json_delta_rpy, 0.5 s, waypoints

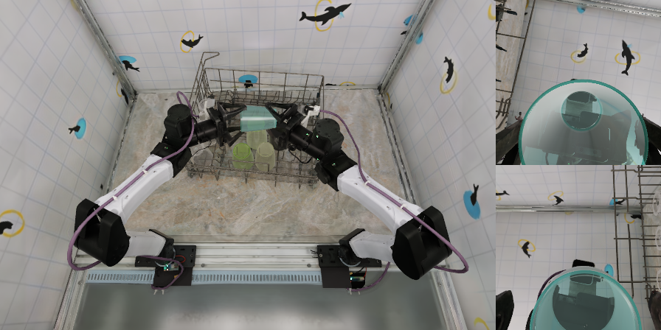R 325 -43 335, 64 77 2, 2 1 -100, 95. L 324 32 331, 43 -90 -7, 18 0 98, 75. Camera -177 -10 954, 49 4 -87, 1 -100 -4

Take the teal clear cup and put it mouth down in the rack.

{"right": {"position": {"x": 0.0, "y": 0.2, "z": -0.1}, "grip": 0.36}, "left": {"position": {"x": 0.9, "y": 0.0, "z": 3.2}, "rotation": {"roll": -0.1, "pitch": -0.7, "yaw": 0.1}, "grip": 0.36}}
